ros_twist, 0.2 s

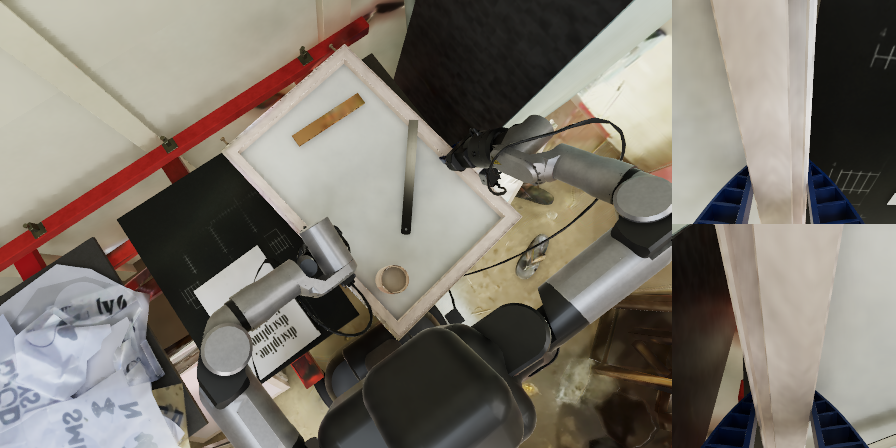R 374 -471 48, 35 5 -94, -14 99 0, 33. L 373 -32 50, 20 3 -98, -14 99 0, 33. Camera 251 -8 1088, 13 -9 -99, -58 -82 0

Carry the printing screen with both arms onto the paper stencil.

right_twist: {linear: {x: -0.001, y: 0.063, z: 0.008}, angular: {x: 0.01, y: -0.01, z: -0.05}}
right_gripper: {position: 0.000}
left_twist: {linear: {x: 0.009, y: 0.063, z: 0.007}, angular: {x: 0.00, y: -0.02, z: -0.04}}
left_gripper: {position: 0.000}
